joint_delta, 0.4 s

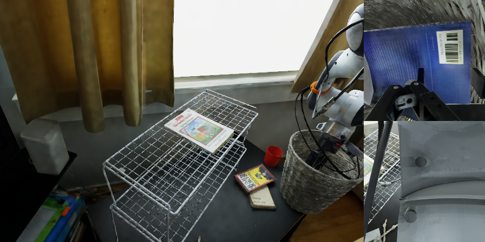R joints -17 53 -23 -109 41 122 -81, 379 -253 204, -20 49 -85, -13 85 51, 64. Camera 11 445 870, 74 -31 -60, -34 -94 7

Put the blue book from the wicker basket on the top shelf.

R582448474385528665540499
